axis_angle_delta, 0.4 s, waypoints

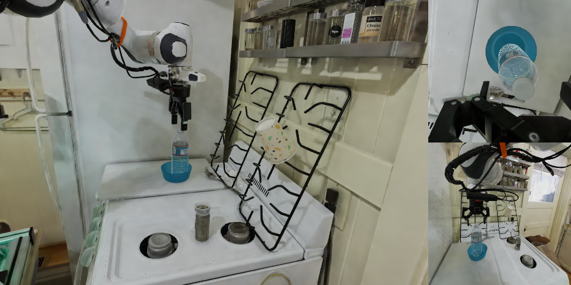R 565 309 242, -1 1 -100, -5 100 1, 87. Camera 258 -542 488, 45 84 -31, 89 -46 5

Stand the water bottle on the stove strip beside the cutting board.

position: 0.6 0.1 -0.8; rotation: -0.78 -0.30 -0.55 1.2
